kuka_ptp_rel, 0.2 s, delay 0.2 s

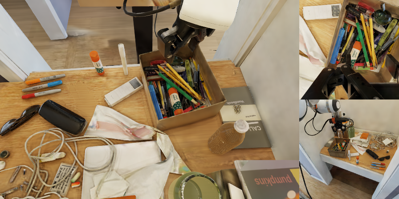R joints -4 29 19 -90 -14 110 -13, 641 112 228, -11 -9 -99, -54 84 -1, 60. Camera 928 43 553, -45 0 -89, -1 100 0

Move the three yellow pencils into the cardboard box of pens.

PTP_REL {A1 0.08, A2 -0.01, A3 -0.10, A4 -0.03, A5 0.11, A6 0.06, A7 0.00}
